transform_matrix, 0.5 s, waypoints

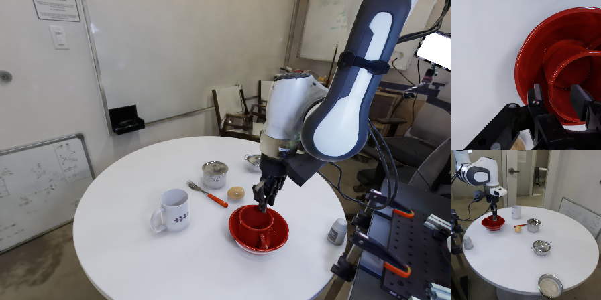R 422 82 104, 0 2 -100, 7 100 2, 37. Camera 231 523 510, 55 -70 -47, -77 -64 6
matrix: -0.998 0.069 0.001 0.422 0.069 0.998 0.016 0.082 0.000 0.016 -1.000 0.104; gripper: 0.037

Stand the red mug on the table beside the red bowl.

matrix: -0.998 0.070 0.002 0.423 0.070 0.997 0.017 0.084 -0.001 0.017 -1.000 0.073; gripper: 0.036
